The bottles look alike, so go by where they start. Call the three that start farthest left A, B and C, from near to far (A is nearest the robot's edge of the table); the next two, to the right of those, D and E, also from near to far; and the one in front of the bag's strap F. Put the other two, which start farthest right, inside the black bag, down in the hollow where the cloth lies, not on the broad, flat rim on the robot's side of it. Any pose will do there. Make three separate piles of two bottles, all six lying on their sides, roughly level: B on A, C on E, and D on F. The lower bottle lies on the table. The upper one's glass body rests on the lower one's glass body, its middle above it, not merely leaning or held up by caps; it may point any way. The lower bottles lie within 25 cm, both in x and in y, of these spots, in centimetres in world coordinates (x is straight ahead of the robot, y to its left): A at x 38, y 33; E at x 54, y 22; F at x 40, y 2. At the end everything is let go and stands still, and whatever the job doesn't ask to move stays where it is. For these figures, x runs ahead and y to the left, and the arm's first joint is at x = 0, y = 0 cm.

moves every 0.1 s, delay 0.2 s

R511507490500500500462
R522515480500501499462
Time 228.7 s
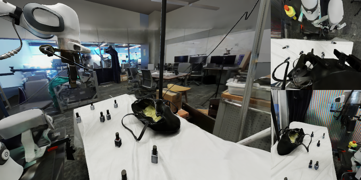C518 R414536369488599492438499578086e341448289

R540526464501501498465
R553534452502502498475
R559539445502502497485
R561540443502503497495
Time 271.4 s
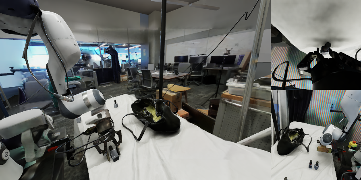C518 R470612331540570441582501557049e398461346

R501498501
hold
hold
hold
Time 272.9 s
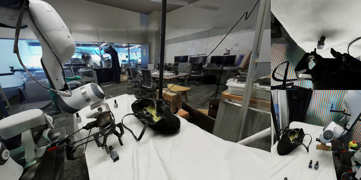C518 R471602336543571445579499561065e393455338

R440458560500474507500
R440468561500473507500
R442474561500472507500
R443483562499471507500
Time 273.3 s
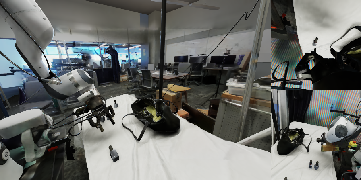C518 R458587356553575460562499579065e382446323

R444491563499471507500
R444501565499472507500
R445509567500473507500
R448513564499476506500
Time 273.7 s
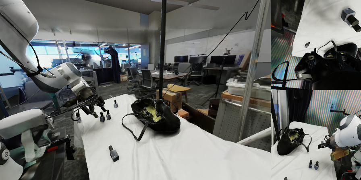C518 R443581377559578479535499594065e375444317

R453515563499479505500
R464515552498485504500
R473516543497490503500
R484515527496495503500
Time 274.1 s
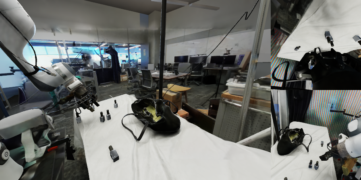C518 R428582396559581496511497599065e373444319

R491514516496498502500
R494512508497500502500
R495511504497500502500
R495510503497500502500
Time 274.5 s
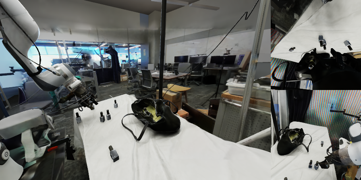C518 R423583403558581499504498600065e373445324

R495509503497500502500
R495508503
R497506503
R499504501
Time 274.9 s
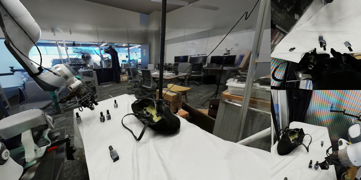C518 R423584404557582498504499600065e373445326

hold
R502499499
R502498499
R501498499
